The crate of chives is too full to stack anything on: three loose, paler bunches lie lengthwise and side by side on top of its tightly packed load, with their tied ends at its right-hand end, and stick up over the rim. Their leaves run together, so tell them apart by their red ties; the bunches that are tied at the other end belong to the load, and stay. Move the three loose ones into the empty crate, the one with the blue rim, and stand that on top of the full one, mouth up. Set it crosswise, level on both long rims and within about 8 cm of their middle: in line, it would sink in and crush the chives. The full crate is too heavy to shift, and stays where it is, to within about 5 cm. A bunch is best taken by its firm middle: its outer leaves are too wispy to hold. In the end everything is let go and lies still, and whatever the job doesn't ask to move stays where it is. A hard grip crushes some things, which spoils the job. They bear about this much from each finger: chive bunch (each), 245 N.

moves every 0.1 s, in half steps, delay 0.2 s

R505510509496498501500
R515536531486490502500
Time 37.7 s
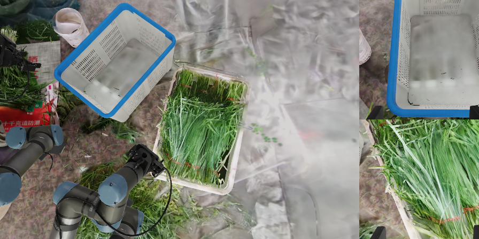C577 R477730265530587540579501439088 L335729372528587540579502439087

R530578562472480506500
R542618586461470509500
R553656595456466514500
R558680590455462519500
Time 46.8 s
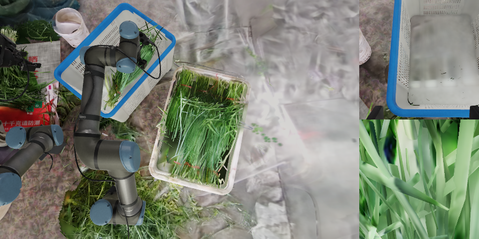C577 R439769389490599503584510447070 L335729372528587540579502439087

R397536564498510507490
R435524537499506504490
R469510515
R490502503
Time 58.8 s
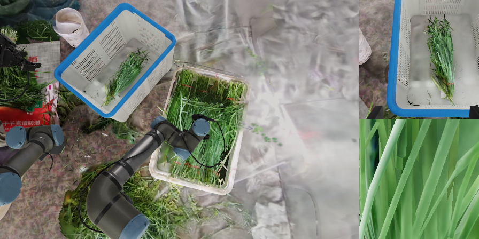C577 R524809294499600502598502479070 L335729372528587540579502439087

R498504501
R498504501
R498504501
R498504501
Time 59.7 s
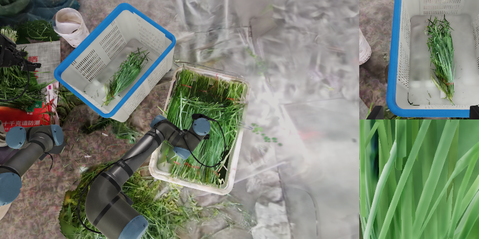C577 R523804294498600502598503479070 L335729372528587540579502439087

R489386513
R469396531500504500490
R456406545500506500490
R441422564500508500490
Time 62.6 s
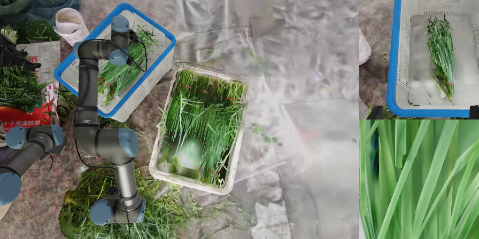C577 R423777395480598497578514440070 L335729372528587540579502439087

hold
R497544511497502497490
R495654535490502488490
R493798552481502476490
R496742536482500480490
R495786518481500476490
R497814497480498474490
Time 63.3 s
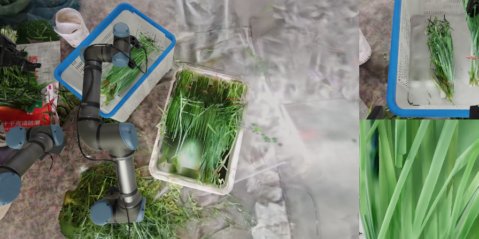C577 R422808400488599490579503438070 L335729372528587540579502439087

R496782493483500478490
R500728477486498481490
R500652479492500486490
R500630479492498488490
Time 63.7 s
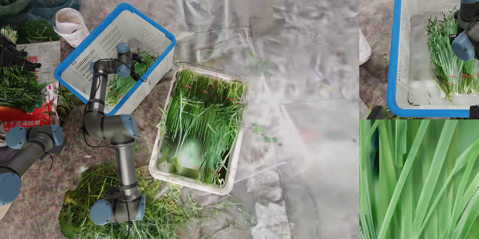C577 R421856401502598480578486439070 L335729372528587540579502439087

R498534494
hold
hold
hold
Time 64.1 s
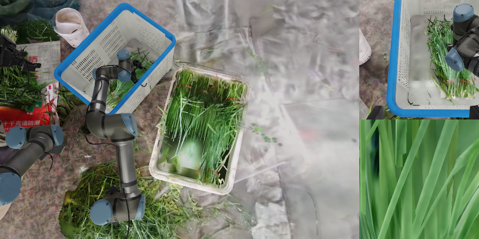C577 R421874398508597476577479440070 L335729372528587540579502439087

R500498500500500500519
R500498500500500500519
R500498500500500500519
R500498500500500500512
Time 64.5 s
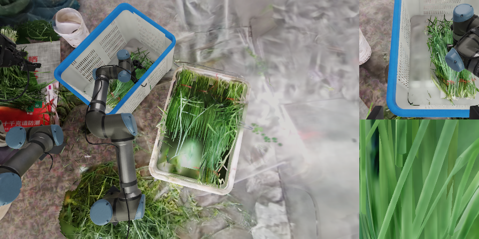C577 R421874398508597476577479440073 L335729372528587540579502439087

R498468509
R496438516
R494400522
R491388521
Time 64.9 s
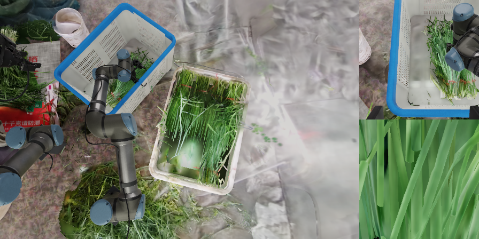C577 R421871398508597476577479440088 L335729372528587540579502439087

R491376519502498501500
R491374513507496504500
R493374504512492505500
R496372499514490506500
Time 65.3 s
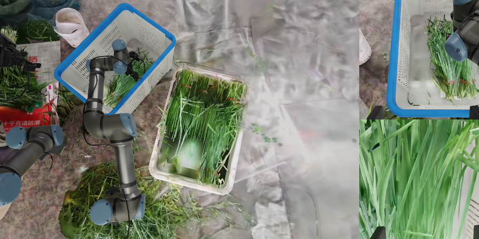C577 R420851402508597477578480440088 L335729372528587540579502439087

R497374497514490506500
R495374497514490506500
R496376495514490506500
R498376494514490506500
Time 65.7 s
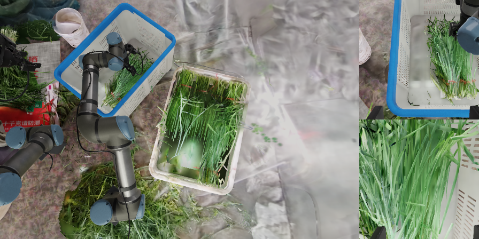C577 R419828403505599486582488444088 L335729372528587540579502439087

R504376491514490506500
R511378487514490506500
R533388470510490506500
R552400457507490502500
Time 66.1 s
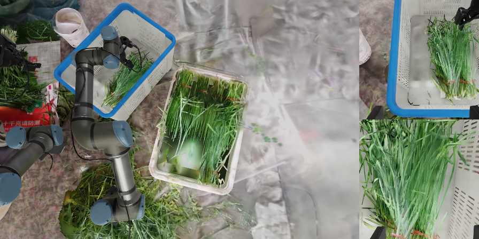C577 R418805402502600496586496449088 L335729372528587540579502439087

R573416442502490499500
R580426436500488500500
R557458457498492501500
R526484480
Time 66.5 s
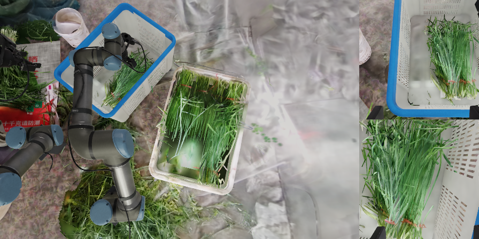C577 R427787394500600500589500454088 L335729372528587540579502439087

hold
R500504500
R499506498
R499506498
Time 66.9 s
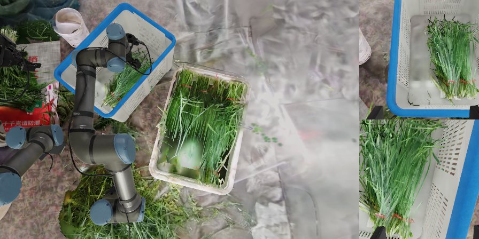C577 R433783390500600500590500457088 L335729372528587540579502439087

R499506498
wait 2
R517502495
R569502479
R642502452
R713500416502498499500
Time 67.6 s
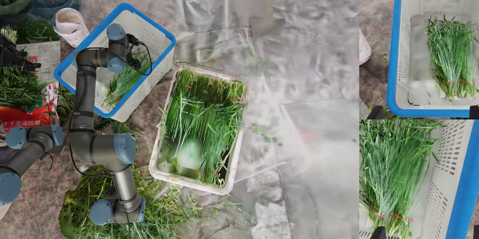C577 R434784389500600499590499457088 L335729372528587540579502439087

R761500378
R680498407
R691498381502496499500
R713502340
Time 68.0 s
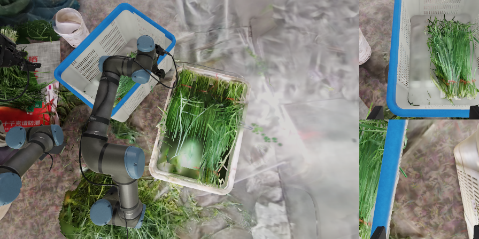C577 R470785374500600499591500457088 L335729372528587540579502439087

R696502353
R682502332500498500500
R681506299500496500500
R660506315
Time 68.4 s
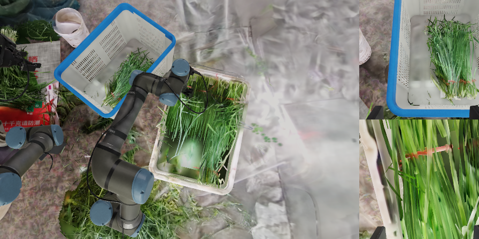C577 R503786350500600500591500459088 L335729372528587540579502439087

R631504314502496499500
R618508297
R605508315
R575504336499498498500
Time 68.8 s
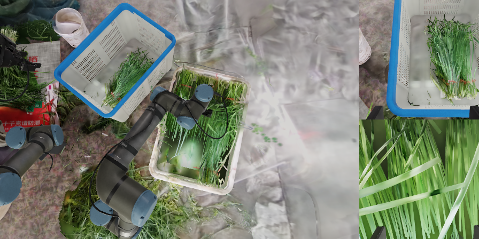C577 R530788317500600500592500461088 L335729372528587540579502439087

R559506347
R565508316500498500500
R537502386
R515500450
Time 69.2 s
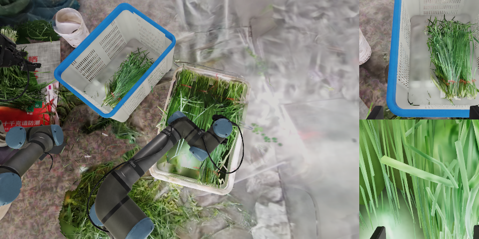C577 R546790284500600499593500463088 L335729372528587540579502439087

R503498489
hold
hold
R499496498
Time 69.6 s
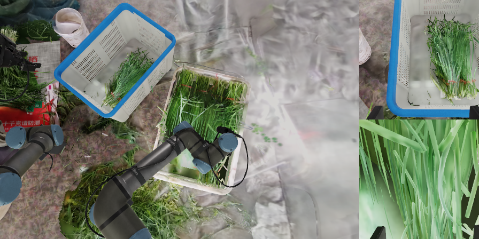C577 R549791274500600500593500463088 L335729372528587540579502439087

R499496498
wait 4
R507506509
R511514518
R515520525
R512522528500498500500
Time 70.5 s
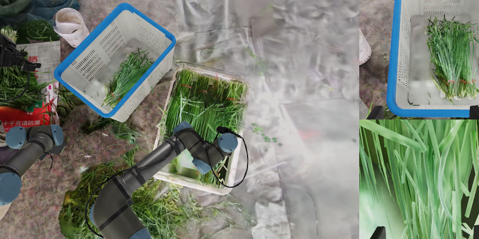C577 R549791274500600500593500463088 L335729372528587540579502439087

R514520527
R514520527
R513520525
R513522525
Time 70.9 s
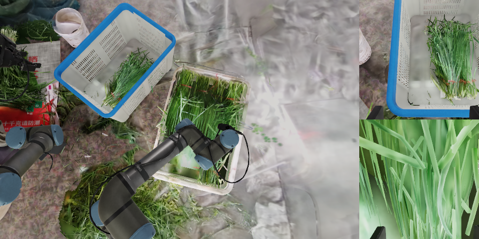C577 R552794279500600500593500464088 L335729372528587540579502439087

R509514518
R507516517
R505520517
R506528523
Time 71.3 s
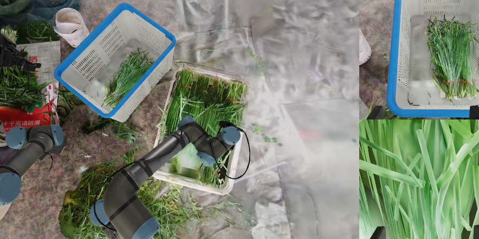C577 R554797282500600500593500464088 L335729372528587540579502439087

R508528523
R508526521
R507526519
R504524513
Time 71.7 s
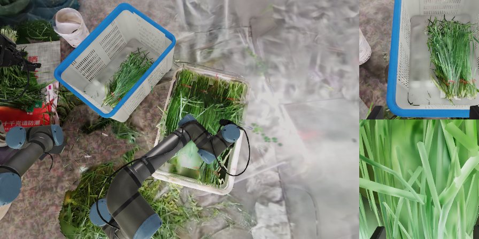C577 R555801285500600500593500464088 L335729372528587540579502439087

R502524508
R501524504
R499524502
R499522502
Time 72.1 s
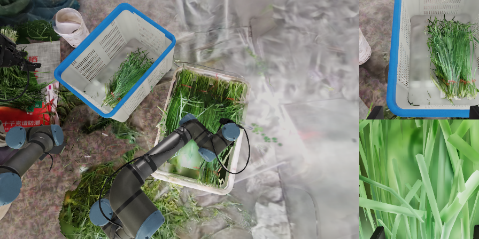C577 R556805287500600500593500464088 L335729372528587540579502439087

R499520502
R499518502
R499516502
R499516502
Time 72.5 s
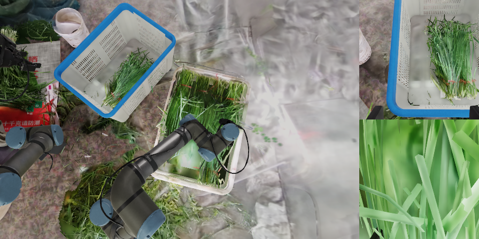C577 R556808287500600500593500464088 L335729372528587540579502439087

R499516502
R499514502
R499512502
R499512502
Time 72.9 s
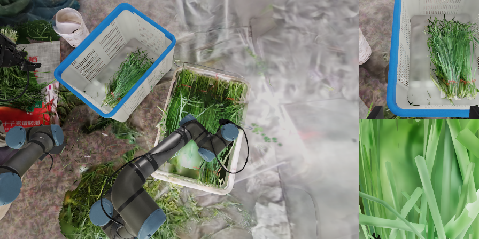C577 R556810288500600500593500464088 L335729372528587540579502439087

R499512502
R498512501
R500510500
R498510501
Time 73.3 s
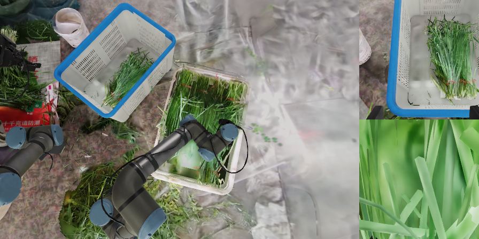C577 R556811288500600500593500464088 L335729372528587540579502439087

R501510502
R501510502
R501510502
R499508502
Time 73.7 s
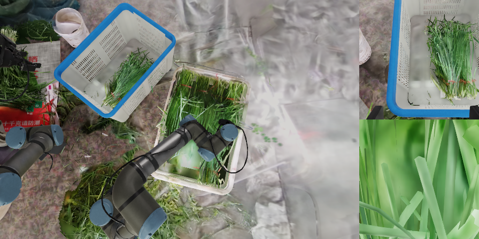C577 R556812288500600500593500464088 L335729372528587540579502439087

R498510501
R498510501
R498510501
R499508502498500501460
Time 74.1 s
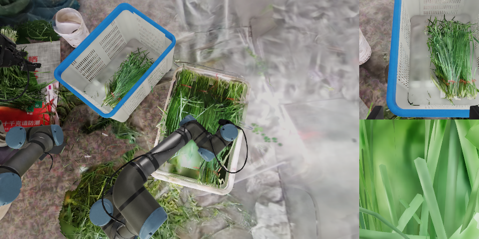C577 R556813288500600500593500464088 L335729372528587540579502439087

R498506501498500501460
R501504502500500500460
R500504500500500500460
R500504500500500500460
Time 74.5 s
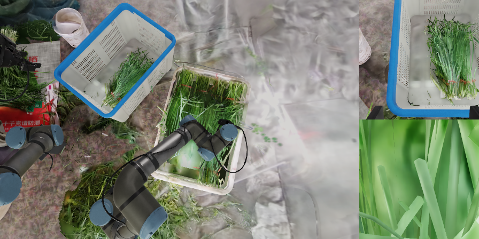C577 R556813288500600500593500464073 L335729372528587540579502439087

R498504501500500500460
R498504501500500500460
hold
hold
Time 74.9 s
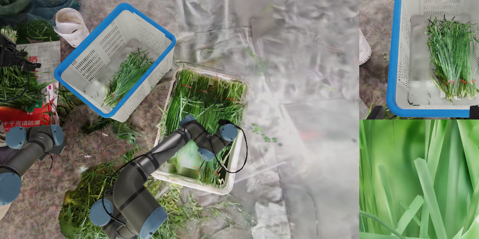C577 R556814288500600500593500464072 L335729372528587540579502439087

hold
R500474500
R500444500
R501404502
R501384504
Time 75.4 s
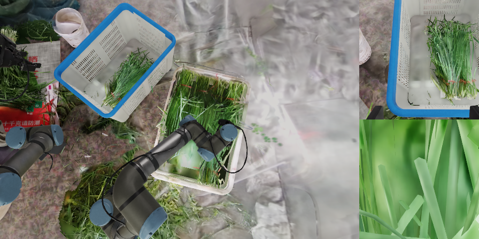C577 R556812288500600500593500464071 L335729372528587540579502439087

R498374507
R494374508
R475384523500502500490
R458392536500506500490
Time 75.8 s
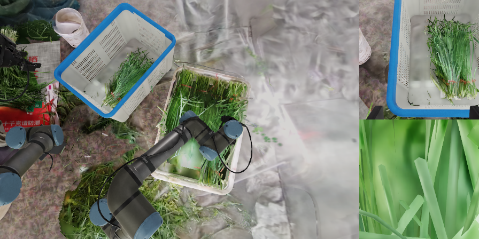C577 R556792288500600500593500464071 L335729372528587540579502439087

R436410555500508500490
R426420562499510498490
R419432568500510500490
R419432568500510500490
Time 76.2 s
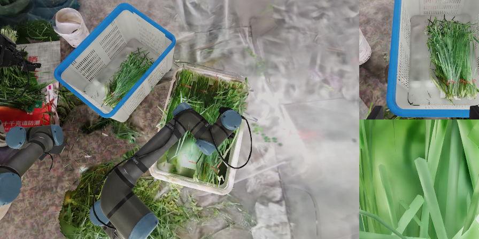C577 R548774295500600500592500461071 L335729372528587540579502439087

R450456543500506500490
R477478521
hold
hold
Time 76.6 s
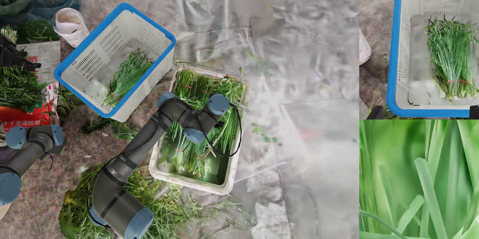C577 R536764305500600499590500456071 L335729372528587540579502439087

hold
R494498514
R473500553502502499490
R444506611505504503490
R406512669505508505490
R367516711504510507490
